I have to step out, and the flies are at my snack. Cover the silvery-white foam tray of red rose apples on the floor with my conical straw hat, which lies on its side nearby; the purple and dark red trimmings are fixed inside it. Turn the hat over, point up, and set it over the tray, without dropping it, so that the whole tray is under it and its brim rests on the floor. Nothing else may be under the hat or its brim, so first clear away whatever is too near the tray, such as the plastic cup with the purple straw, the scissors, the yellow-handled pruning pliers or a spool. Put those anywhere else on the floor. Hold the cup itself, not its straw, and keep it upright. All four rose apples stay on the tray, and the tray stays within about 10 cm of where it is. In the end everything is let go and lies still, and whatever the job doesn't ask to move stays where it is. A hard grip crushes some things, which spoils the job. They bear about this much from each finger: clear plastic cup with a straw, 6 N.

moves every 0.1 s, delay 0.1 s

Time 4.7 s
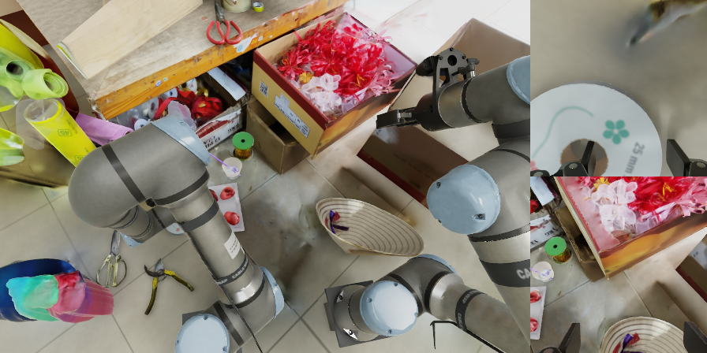C560 R583621358489586549599503517088 L430773356500600501510499600058

L499495500500500500460
L499490499500500500460
L497478498500500500460
L495467498500500500460
L491460494
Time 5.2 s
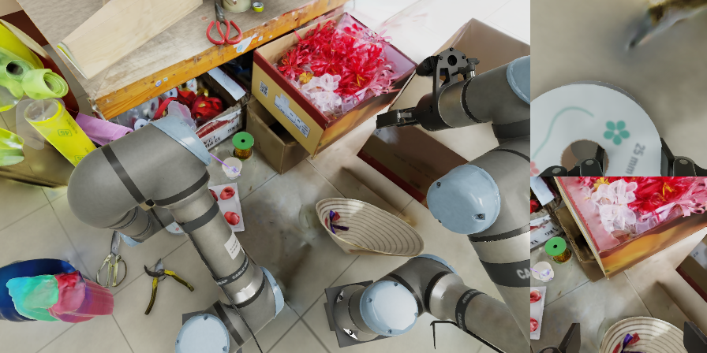C560 R583621358489586549599503517088 L430770356500600501510499600046

L487456492
L487461491
L487467491
L491477493
L494486495
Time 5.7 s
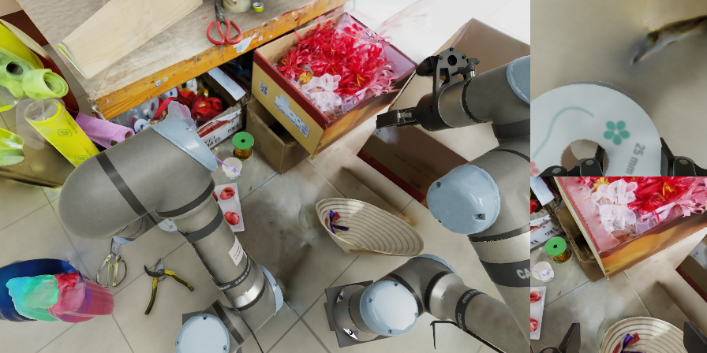C560 R583621358489586549599503517088 L426759354500600501509499600046

L497492497
L499496498
L500497499
L501498499
hold
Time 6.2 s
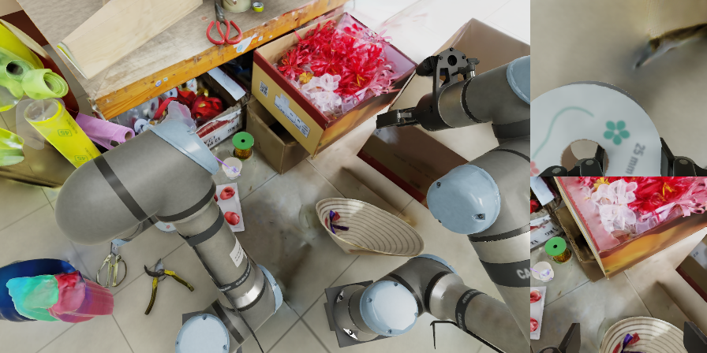C560 R583621358489586549599503517088 L425757354500600501510499600046

hold
hold
L497496497
L493492494
L482489486
L472487478
